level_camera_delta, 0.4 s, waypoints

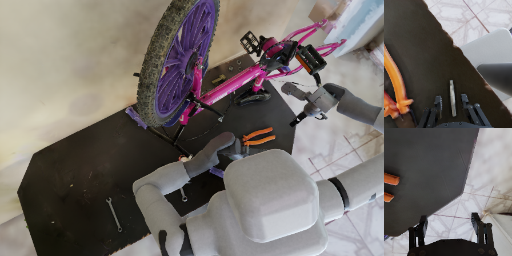R 414 1139 412, 1 99 11, 72 -9 68, 72. L 195 1190 236, 42 91 -4, -11 1 -99, 33. Camera 1221, -3 95 31, 100 3 0

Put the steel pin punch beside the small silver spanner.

R500499501500500500501 L498514500499499501499
